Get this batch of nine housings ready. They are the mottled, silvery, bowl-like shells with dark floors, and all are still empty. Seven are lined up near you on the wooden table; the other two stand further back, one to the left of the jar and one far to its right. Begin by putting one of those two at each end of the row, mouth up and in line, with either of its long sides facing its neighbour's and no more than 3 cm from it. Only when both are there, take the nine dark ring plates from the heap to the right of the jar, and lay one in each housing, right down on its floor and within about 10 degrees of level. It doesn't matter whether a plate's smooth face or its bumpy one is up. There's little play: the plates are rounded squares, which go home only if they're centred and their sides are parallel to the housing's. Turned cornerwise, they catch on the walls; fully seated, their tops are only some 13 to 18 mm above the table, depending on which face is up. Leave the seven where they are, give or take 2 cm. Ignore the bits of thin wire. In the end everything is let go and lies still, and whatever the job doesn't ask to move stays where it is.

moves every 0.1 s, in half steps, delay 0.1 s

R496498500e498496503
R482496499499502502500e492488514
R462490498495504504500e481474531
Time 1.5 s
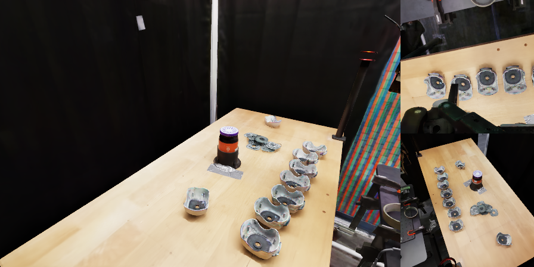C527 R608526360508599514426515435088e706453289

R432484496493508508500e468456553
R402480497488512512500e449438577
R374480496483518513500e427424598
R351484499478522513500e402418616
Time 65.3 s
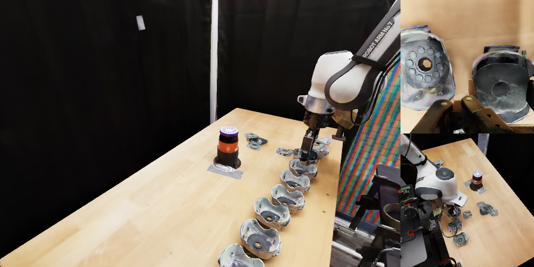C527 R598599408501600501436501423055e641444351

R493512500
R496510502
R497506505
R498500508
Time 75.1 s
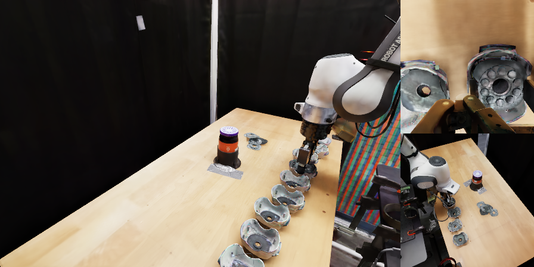C527 R587600389500600500434500425052e639443344

R498504503
hold
hold
hold
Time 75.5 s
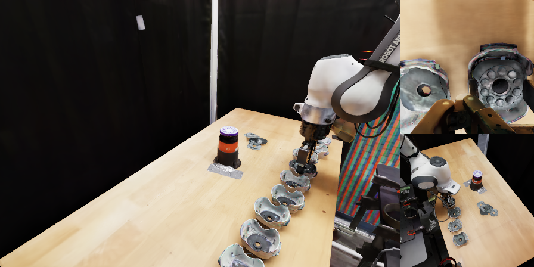C527 R587600389500600499434500424052e638444345

hold
hold
hold
hold
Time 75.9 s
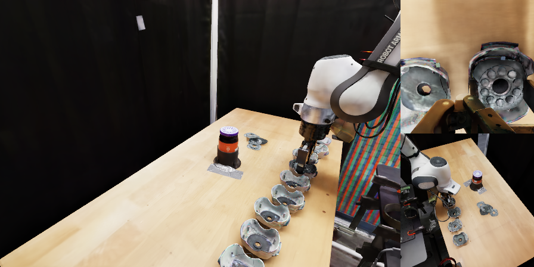C527 R587601389500600499435500424052e638444345

hold
R500498500500500500515
R500498500500500500515
R500498500500500500515
R500498500500500500507
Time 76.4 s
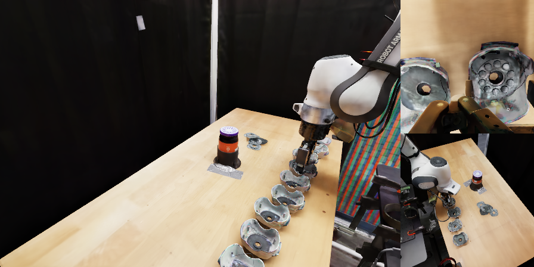C527 R586601389500600499435500424064e638444345

R500480500
R500464500
R490442524
R484422546
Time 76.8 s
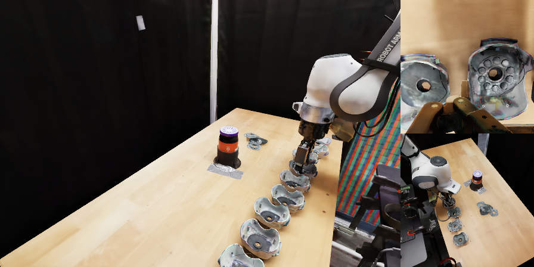C527 R585599390499600500435499424068e638443345

R470430592
R457448628
R449472654
R443494664499500495500
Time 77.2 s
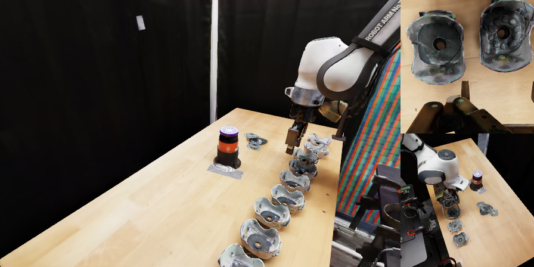C527 R580589403498600500434499424068e640443346

R436510667500500493500
R430518666497500493500
R431518657497500493500
R434514647497500493500
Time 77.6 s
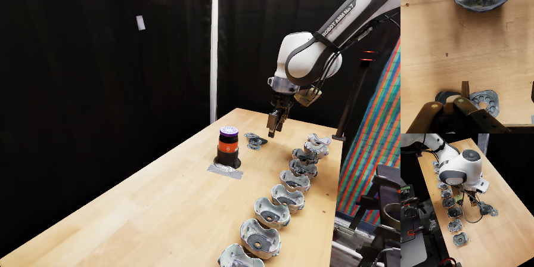C527 R571587427498600501434500425068e633450355

R443512625497498493500
R450510605
R462508575
R471506555
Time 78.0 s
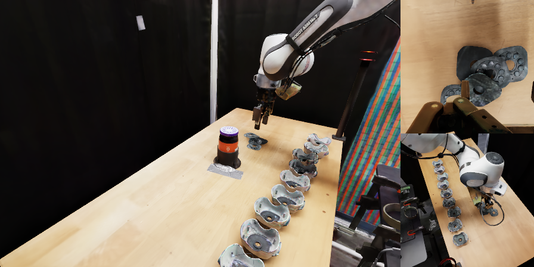C527 R563589445499600501435500424068e626460364

R483502532
R491500515
R496498507
hold
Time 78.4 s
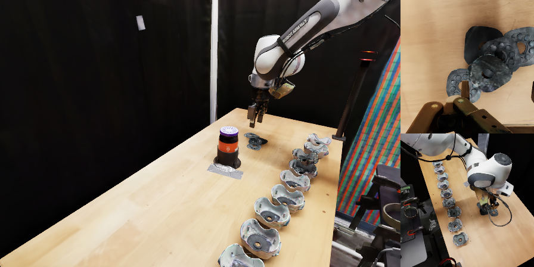C527 R560590450499600501435500424068e623464367

R501496498
R501496498
R503496499
hold
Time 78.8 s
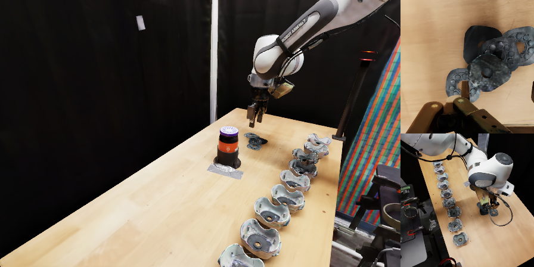C527 R560589450500600500435500424068e623465368

hold
hold
hold
hold
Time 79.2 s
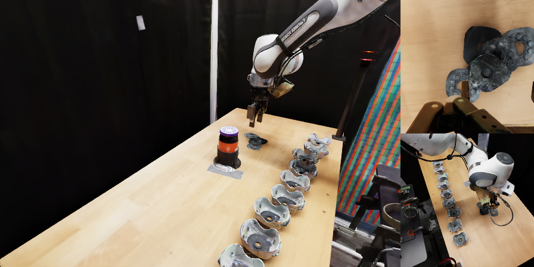C527 R560589450501600499435500424068e623465368

hold
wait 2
R498512503493528496500
R497524505484554492500
R493538512477582488500
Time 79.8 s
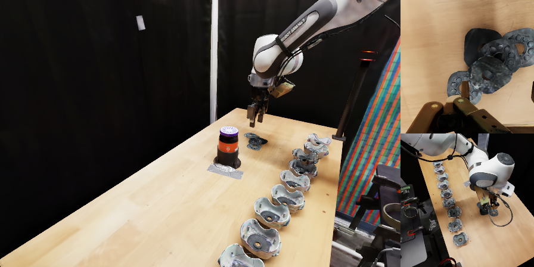C527 R561589450501600497430499428068e622466369

R489550519472598485500
R487558522471604482500
R484564523471606482500
R486560519479574488500
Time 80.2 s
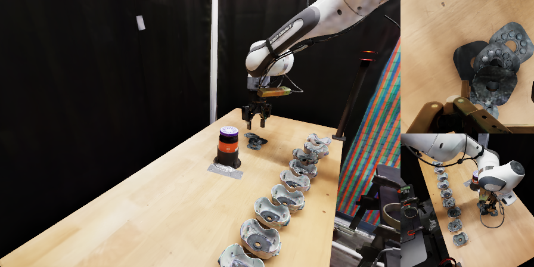C527 R561595450504598481405497468068e618475373

R490556517488544493500
R492542509496522495500
R492530502499514497500
R491518499498510499500
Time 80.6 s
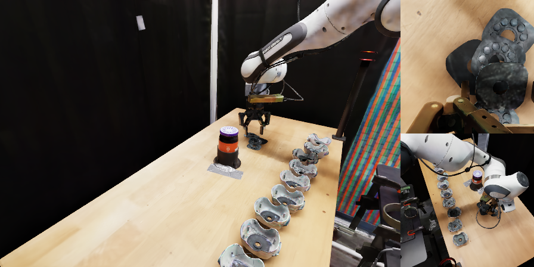C527 R560603452503596474401500490068e616484378

R493510500500508500500
R493508500500506500500
R496508500500506500500
R496506500500506500500
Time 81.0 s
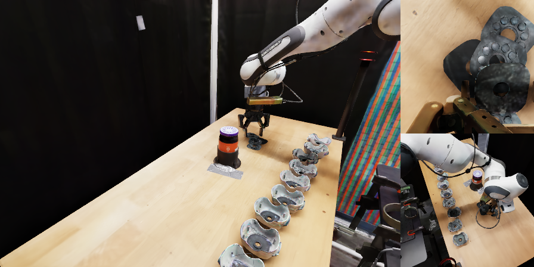C527 R560605452503596474400500491068e616486379

R496504500500506500500
R494504499500506500500
R494502499500506500500
R496502500500506500500
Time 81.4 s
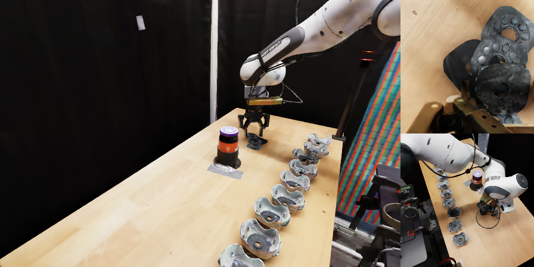C527 R560605452503596473400501491068e616486379

R496502500
R497502501
hold
hold
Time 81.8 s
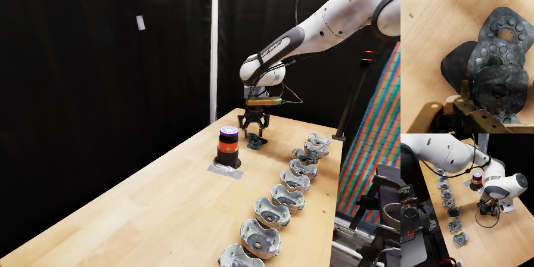C527 R560606451503596473400501493068e616486379

hold
hold
hold
hold
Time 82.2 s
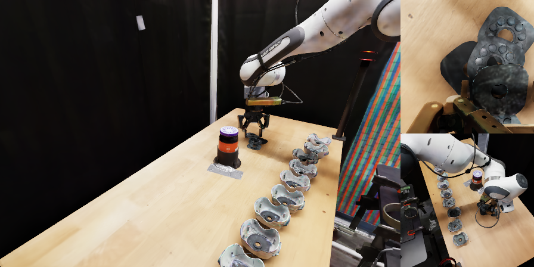C527 R560606451503596473400501493068e616486379

hold
hold
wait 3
R500502500500500500472
R500502500500500500472
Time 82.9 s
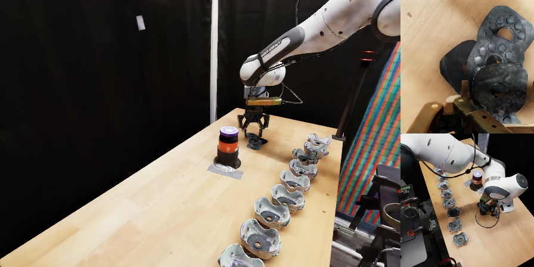C527 R559606451502596473400500494066e616486379

R500502500500500500475
R500500500500500500485
R501484503500498500487
R500468504502498501487
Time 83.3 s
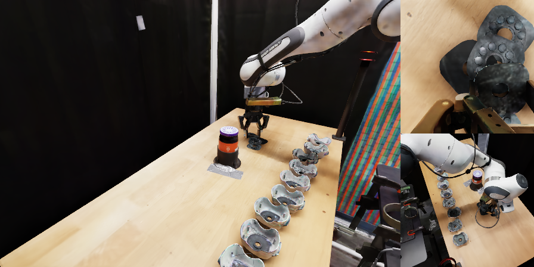C527 R559606452502596473400500494053e616486379

R503434495503486502487
R510402483505476503490
R528400426510462503490
R548410367511454505490
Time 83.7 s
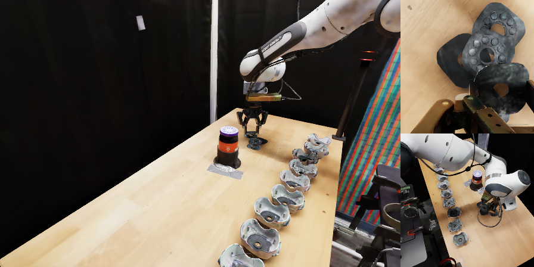C527 R558600453501597476401498488053e617482377

R561432317512448503490
R574448285512446503490
R580466271512444503490
R586476269513442506490
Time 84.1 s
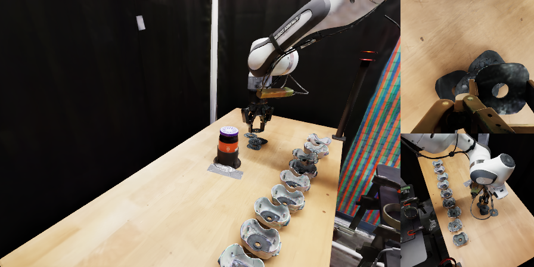C527 R559591435503599484406497465053e621465365

R583490274515442507490
R576496282515442507490
R566502294514446508490
R558506308514448508490
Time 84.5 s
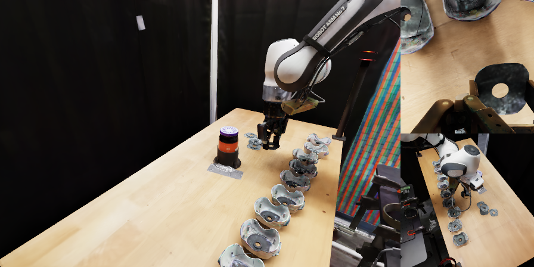C527 R565592404504600492419498441053e629450350

R552506340512454507490
R549506366510460506490
R543510407509470505490
R538516434507478504490
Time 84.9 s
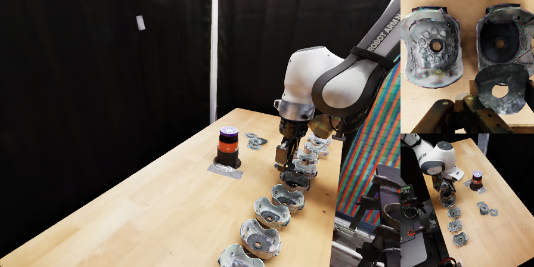C527 R568596380501600497433499425053e634445341

R533516461503486502490
R528518477503492499490
R524514487503494499490
R520514491503494499490
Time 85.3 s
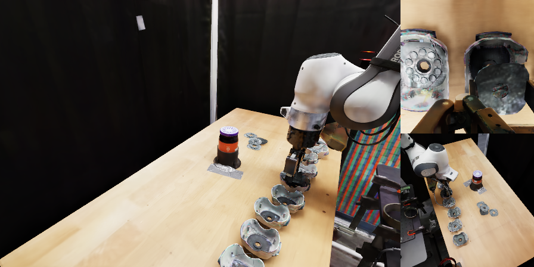C527 R571598374500600499437499422053e634444340

R520512491
R518510490
R517508491
R514504492
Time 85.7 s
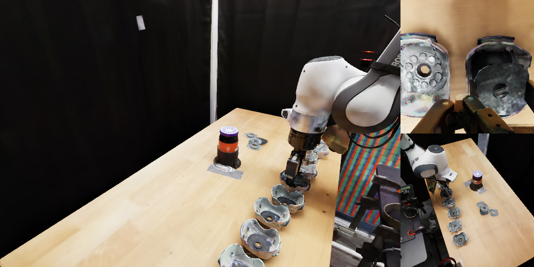C527 R572600374500600499437500422053e633445340

R514502492
R514502492
R514502492
R513502494
